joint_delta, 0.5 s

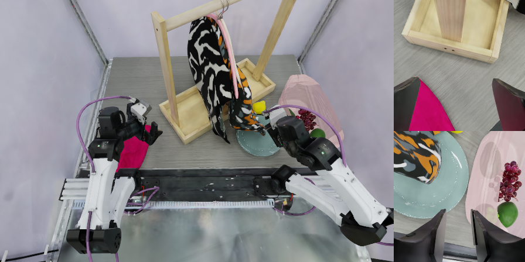R joints 37 31 46 -59 29 -9, 172 -281 194, 79 0 -61, 34 -82 45, 30. L joints 0 34 38 -38 37 21, 205 214 194, 67 -60 -44, -67 -75 0, 86. Camera -193 33 902, 46 1 -89, 0 -100 -1

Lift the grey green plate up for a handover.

R897619396324745807499
